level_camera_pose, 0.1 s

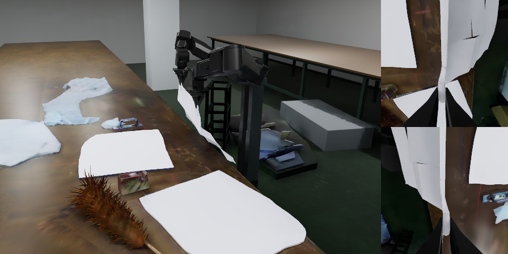R -56 470 2057, -6 100 0, -97 -6 -24, 9. L 34 500 1681, -4 100 -2, 97 4 22, 8. Base. Camera 787, 0 34 94, 100 0 0
R486617764494600500403494476009 L509625670496600498597504522008 B500500500

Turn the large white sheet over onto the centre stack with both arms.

R486622764495600500403495476004 L509629670497600499597503522004
